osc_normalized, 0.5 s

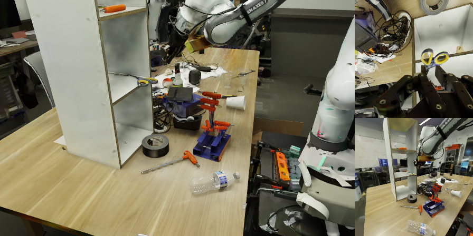R 638 -25 423, 52 -18 -84, 34 94 1, 20. Camera 258 896 726, 29 -82 -50, -94 -34 0

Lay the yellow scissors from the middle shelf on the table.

[0.021, -0.004, 0.003, -0.001, -0.012, -0.002, 0.50]
